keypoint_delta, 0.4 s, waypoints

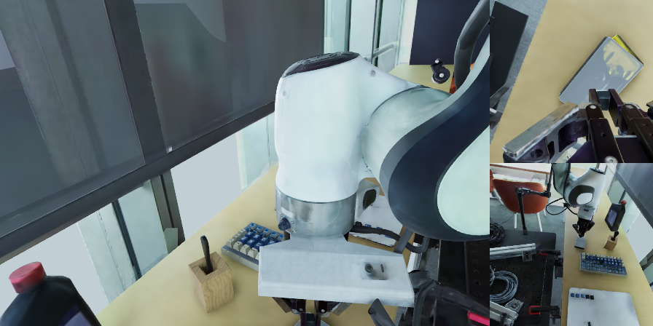R 58 376 288, -3 100 0, -99 -3 13, 16. Camera 450, -4 41 91, 100 9 0

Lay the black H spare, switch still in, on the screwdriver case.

R488525501491499501523501499
